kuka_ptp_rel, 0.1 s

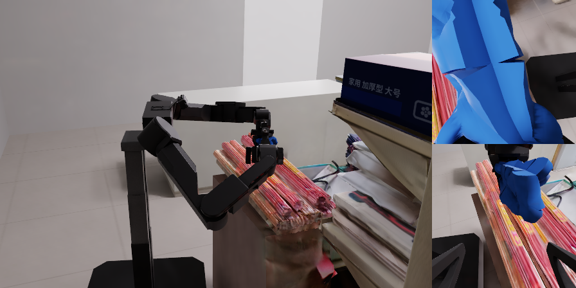R joints -46 45 31 -97 -90 46 66, 529 -145 -88, 11 88 -47, 99 -13 -1, 99. L joints 76 -30 -71 83 88 -47 -68, 561 32 -128, -8 -60 -79, -99 12 1, 39. Torso joints 100. Base. Camera 207 -1620 516, 8 94 -34, 100 -9 0

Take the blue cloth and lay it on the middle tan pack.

L: PTP_REL {A1 0.00, A2 -0.28, A3 0.00, A4 0.45, A5 0.00, A6 0.11, A7 0.00}
L: GRIP(0.0)
